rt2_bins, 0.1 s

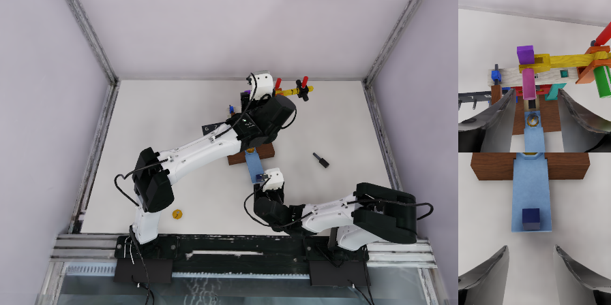R 200 -76 67, 92 20 -34, 21 -98 1, 46. L 376 -36 297, 95 12 -29, 14 -99 5, 42. Camera -185 27 990, 49 1 -87, 1 -100 -1

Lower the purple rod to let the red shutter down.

0 128 128 128 128 128 128 119 130 128 128 127 127 130 136
